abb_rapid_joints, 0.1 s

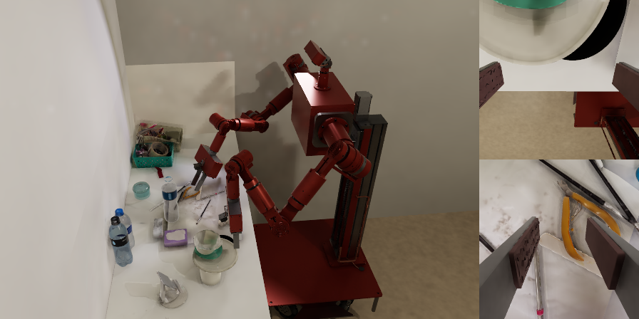R joints 150 -115 -108 -50 -1 83 12, 531 4 63, 47 18 -86, 34 -94 -1, 38. L joints -129 -77 111 -112 -39 141 -41, 393 410 135, -3 0 -100, 0 -100 0, 94. Camera 500 1558 1260, -9 -82 -56, -99 11 0
T_ROB_R: MoveAbsJ [149.8,-114.8,-108.4,-49.8,-0.9,82.8,11.6], vmax, fine, tool0;
T_ROB_R: g_MoveTo 38.3;
T_ROB_L: MoveAbsJ [-128.8,-76.5,111.3,-111.7,-39.2,140.8,-41.0], vmax, fine, tool0;
T_ROB_L: g_MoveTo 94.0;

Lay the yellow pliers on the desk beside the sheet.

T_ROB_R: MoveAbsJ [151.1,-114.4,-109.8,-47.8,0.7,81.3,12.1], vmax, fine, tool0;
T_ROB_R: g_MoveTo 36.9;
